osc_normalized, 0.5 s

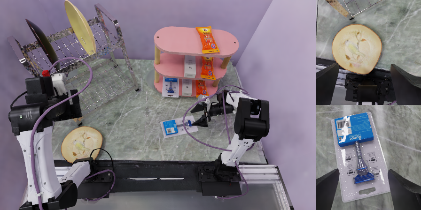R 275 -198 79, 0 93 -37, 100 -1 -2, 73. L 174 338 316, 62 11 -78, 17 -99 0, 77. Camera -172 13 941, 52 -2 -85, -1 -100 2

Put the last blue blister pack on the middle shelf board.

[-0.004, -0.001, -0.167, -0.006, -0.002, -0.014, -0.65, 0.000, 0.000, 0.000, 0.000, 0.000, 0.000, -0.77]
